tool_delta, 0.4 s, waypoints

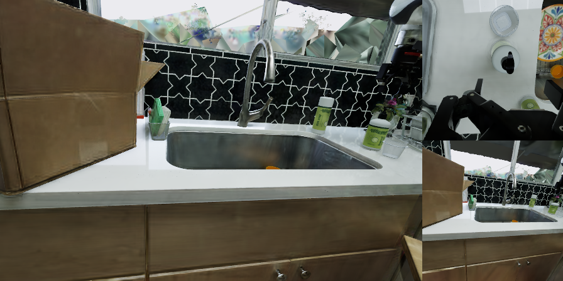R 703 15 806, 0 100 0, -99 0 -11, 88. Camera 489, 3 32 95, 100 -10 0

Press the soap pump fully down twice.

R498501501500499500500
